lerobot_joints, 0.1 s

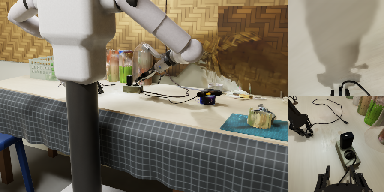R joints 31 43 -50 -85 27 13 46, 443 -45 90, 19 80 -57, 97 -24 0, 47. L joints -66 63 109 -111 96 -24 -19, 360 170 21, 38 -32 -87, 58 81 -4, 27. Camera -920 -738 408, 87 43 -26, 44 -90 0
{"right_j1.pos": 30.6, "right_j2.pos": 43.3, "right_j3.pos": -50.5, "right_j4.pos": -84.7, "right_j5.pos": 27.3, "right_j6.pos": 13.2, "right_j7.pos": 45.7, "right_grip.pos": 67, "left_j1.pos": -65.6, "left_j2.pos": 63.3, "left_j3.pos": 109.2, "left_j4.pos": -111.0, "left_j5.pos": 96.2, "left_j6.pos": -24.3, "left_j7.pos": -19.4, "left_grip.pos": 38}

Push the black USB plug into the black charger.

{"right_j1.pos": 30.6, "right_j2.pos": 43.3, "right_j3.pos": -50.5, "right_j4.pos": -84.7, "right_j5.pos": 27.3, "right_j6.pos": 13.2, "right_j7.pos": 45.7, "right_grip.pos": 68, "left_j1.pos": -65.6, "left_j2.pos": 63.3, "left_j3.pos": 109.2, "left_j4.pos": -111.0, "left_j5.pos": 96.2, "left_j6.pos": -24.3, "left_j7.pos": -19.4, "left_grip.pos": 31}
